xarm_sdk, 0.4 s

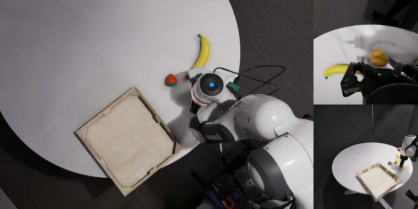R 491 -100 26, 0 0 -100, -37 93 0, 84. Camera 458 139 1480, 8 -7 -99, -65 -76 0
arm.set_servo_cartesian([491.5, -100.0, 26.0, -179.9, 0.0, -158.0])
arm.set_gripper_position(850)

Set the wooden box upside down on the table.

arm.set_servo_cartesian([490.4, -100.0, 40.8, -180.0, 0.0, -158.2])
